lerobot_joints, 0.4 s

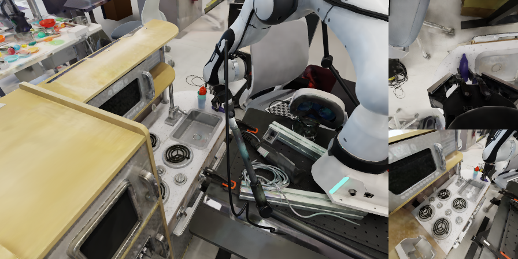R joints -30 64 -4 -94 10 158 -38, 522 -356 18, 0 1 -100, 5 100 1, 27. Camera 186 539 769, 34 -64 -69, -88 -47 0
{"j1.pos": -30.4, "j2.pos": 63.7, "j3.pos": -4.0, "j4.pos": -93.9, "j5.pos": 9.7, "j6.pos": 158.3, "j7.pos": -38.3, "grip.pos": 31}

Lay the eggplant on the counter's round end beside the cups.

{"j1.pos": -30.1, "j2.pos": 63.3, "j3.pos": -4.2, "j4.pos": -94.6, "j5.pos": 9.7, "j6.pos": 159.0, "j7.pos": -38.2, "grip.pos": 61}
